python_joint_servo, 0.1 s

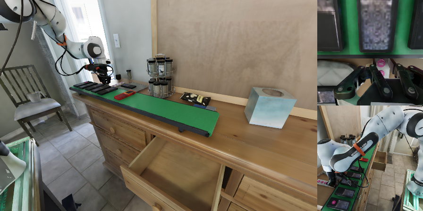R joints 27 34 7 -94 -5 128 22, 579 371 20, -1 0 -100, -24 97 0, 34. Camera 250 -611 335, 59 66 -47, 73 -68 -4
arm.servo_j([0.471, 0.600, 0.113, -1.634, -0.090, 2.225, 0.392])
arm.gripper.move(0.034)

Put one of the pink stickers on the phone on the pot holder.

arm.servo_j([0.471, 0.623, 0.112, -1.612, -0.091, 2.227, 0.389])
